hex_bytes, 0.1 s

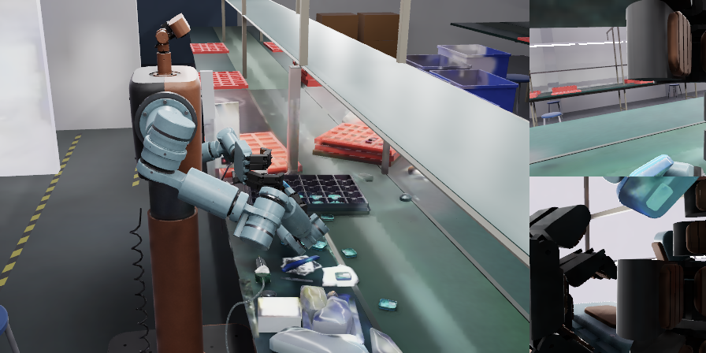R 59 674 1750, 0 -98 22, 58 -18 -80, 33, tips -68 -75 105, -80 -124 116, -52 -124 110, -14 -82 62, 5 -92 54. L 35 640 1745, 96 15 25, 28 -24 -93, 59, tips -75 73 109, -83 142 115, -60 153 113, -12 83 61, 8 92 54. Camera 853, 0 34 94, 100 0 0

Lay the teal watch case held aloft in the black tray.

800800800800800800C9C8008008008008008008008008008008008008008008008077F184280C8257ED96B800800800800800800800800800800800800800800800
